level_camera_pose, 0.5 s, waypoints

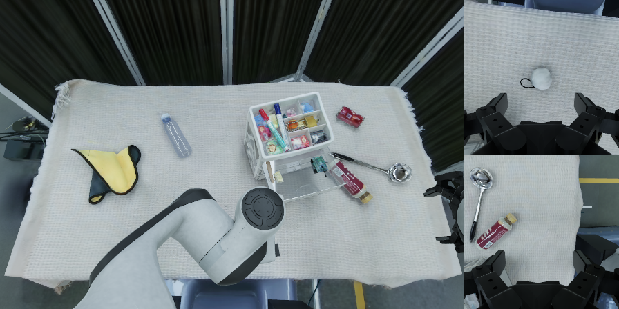R 432 533 72, 2 100 -2, -2 -2 -100, 85. L 53 725 65, 1 100 -1, -100 0 -10, 85. Camera 852, 1 93 37, 100 -1 0
R608633268502600498498498400085 L513681266501600499400500490085

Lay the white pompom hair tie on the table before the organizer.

done
